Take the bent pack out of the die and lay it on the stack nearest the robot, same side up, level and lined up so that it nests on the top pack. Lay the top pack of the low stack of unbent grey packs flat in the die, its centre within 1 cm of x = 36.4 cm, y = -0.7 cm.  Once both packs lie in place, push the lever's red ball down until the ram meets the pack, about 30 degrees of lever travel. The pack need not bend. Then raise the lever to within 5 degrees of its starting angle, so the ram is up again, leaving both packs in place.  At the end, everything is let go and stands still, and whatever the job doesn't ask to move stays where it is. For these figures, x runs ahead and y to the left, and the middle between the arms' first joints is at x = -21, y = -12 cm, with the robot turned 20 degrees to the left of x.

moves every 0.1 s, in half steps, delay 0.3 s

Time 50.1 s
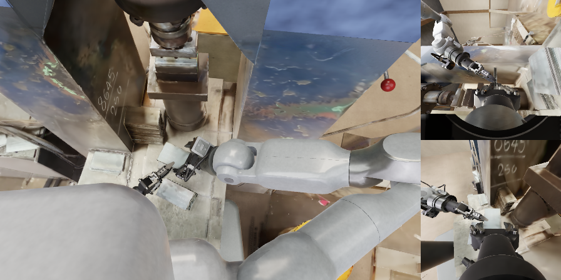C572 R480746317452585521541500591082e594643282 L476750317571504570496600498012e364700208

R510480494
R510474494
R510472497
R510470497e509472489
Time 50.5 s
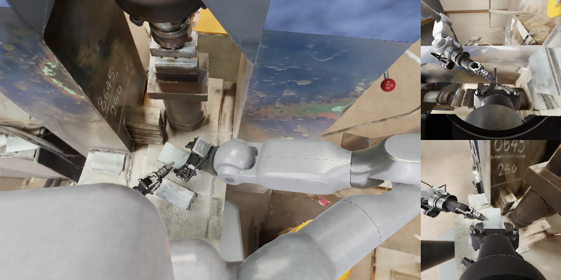C572 R481745316452585520541501591082e595642280 L476750317571504570496600498012e364700208

R510470497e508470491
R506480500
R501492502
hold
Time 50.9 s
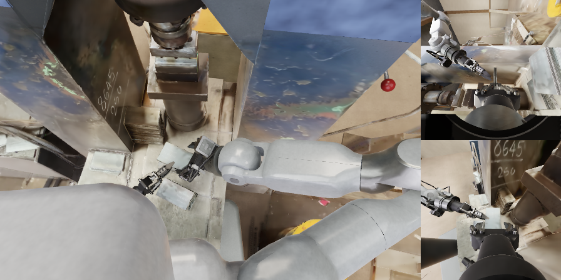C572 R483740315452585520541501591082e597639278 L476750317571504570496600498012e364700208

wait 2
R504498499e504500492
R516500500500506506500e515502472
R531502503499512511500e528504443
R554506499496516514500e537502414
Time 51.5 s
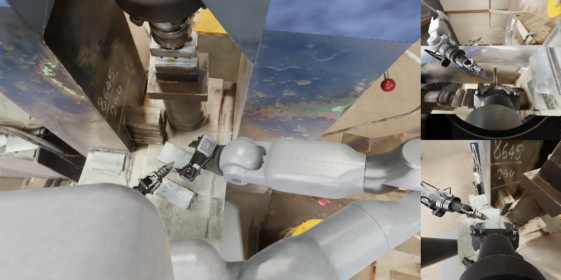C572 R484738315452585520541501591082e599637276 L476750317571504570496600498012e364700208

R578506500499522514500e541494387
R602508498500524513500e539482366
R624508482499522508500e532466351
R643508471501522504500e520448343
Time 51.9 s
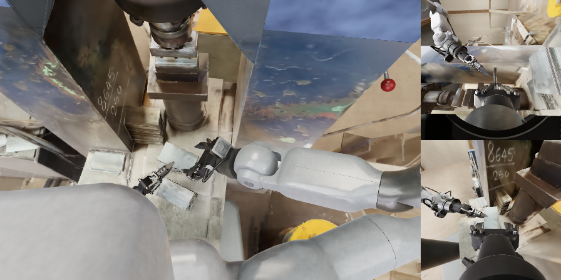C572 R492738315445580525548506587082e604636260 L476750317571504570496600499012e364700208

R655506454502520499500e503432341
R657502439502516493500e486420347
R653496427502510490500e471410363
R642492417500506487500e458408381
